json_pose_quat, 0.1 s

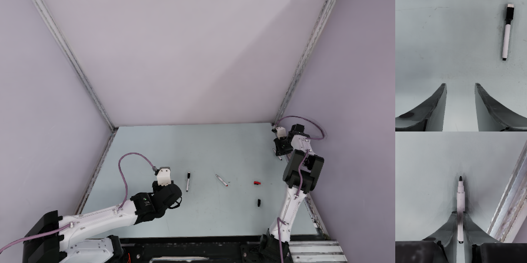R 493 -515 17, 48 14 -87, 28 -96 0, 8. L 232 111 110, 79 3 -62, 1 -100 -3, 34. Camera -86 -54 864, 68 2 -74, -1 -100 -3
{"right": {"position": [0.493, -0.515, 0.017], "rotation": [0.034, -0.957, -0.138, -0.253], "gripper": 0.008}, "left": {"position": [0.232, 0.111, 0.110], "rotation": [0.015, -0.899, 0.000, -0.438], "gripper": 0.034}}

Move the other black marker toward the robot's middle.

{"right": {"position": [0.488, -0.513, 0.044], "rotation": [0.039, -0.960, -0.132, -0.244], "gripper": 0.000}, "left": {"position": [0.234, 0.110, 0.118], "rotation": [0.009, -0.891, -0.003, -0.454]}}
